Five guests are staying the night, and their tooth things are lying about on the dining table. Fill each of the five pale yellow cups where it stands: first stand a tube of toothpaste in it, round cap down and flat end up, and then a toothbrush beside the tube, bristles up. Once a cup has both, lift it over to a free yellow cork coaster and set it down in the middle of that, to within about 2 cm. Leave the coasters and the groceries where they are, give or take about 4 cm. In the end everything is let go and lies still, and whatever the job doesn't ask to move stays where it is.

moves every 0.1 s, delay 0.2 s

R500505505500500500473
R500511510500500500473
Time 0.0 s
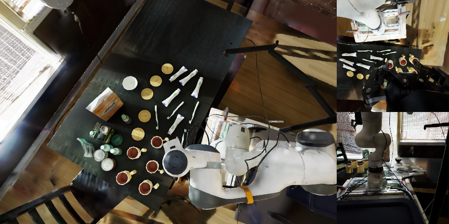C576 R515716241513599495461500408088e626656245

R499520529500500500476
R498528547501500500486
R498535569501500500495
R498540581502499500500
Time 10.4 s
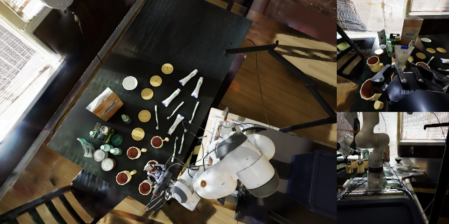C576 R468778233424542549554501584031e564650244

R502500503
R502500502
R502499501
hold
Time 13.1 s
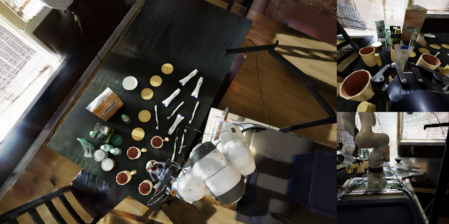C576 R468802235422539549553498585031e541663236

R494508498500501501528
R495507499500501501528
R496508499501501500520
R502507496501501500511
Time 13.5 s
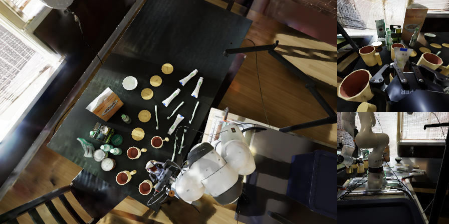C576 R468803234422539549553499585048e539664235

R509504493
R524497489
R538490488
R552484503499505498500
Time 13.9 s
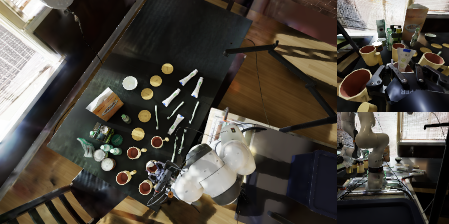C576 R468804233422538549553498585059e539665234

R562479520499508496500
R559475547496517489476
R554474567492525484476
R539477583484531478479
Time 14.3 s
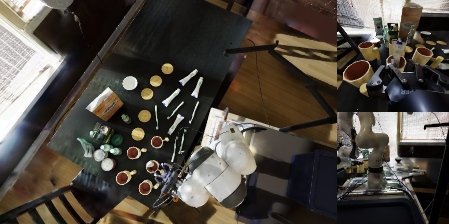C576 R483803235427541555559497581056e545661235

R525480592477533476489
R512485597470533478500
R505489595466531482500
R500495590465528487500
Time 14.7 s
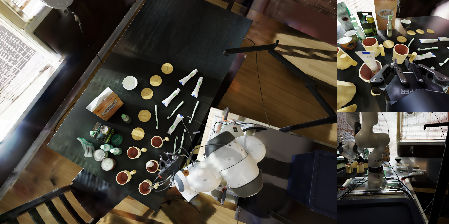C576 R490800261460565565582494557035e556652248

R495501584467526491500
R486507579473525496500
R478513576478524500500
R471525571486520501500
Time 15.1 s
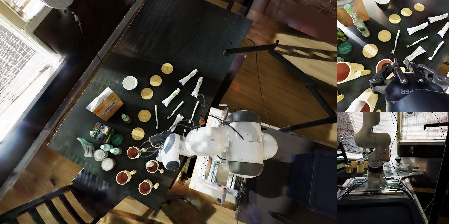C576 R490800291488586549596497529035e561650262

R466536568492516501500
R467545554495510500500
R468551541496505500500
R475546523496502500500
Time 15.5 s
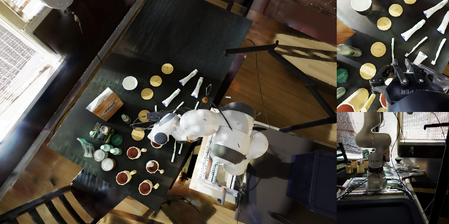C576 R484805313496590544600500508035e552654271

R480538511497501501500
R485524503497500502500
R488511500498499503500
R490503499498499503500
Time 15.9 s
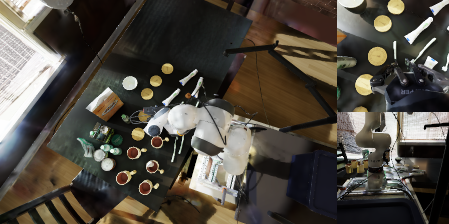C576 R480817319500591542600497506035e540662276

R491499498498499503500
R492498498498499503500
R493498497498499503500
R495499498498499503500
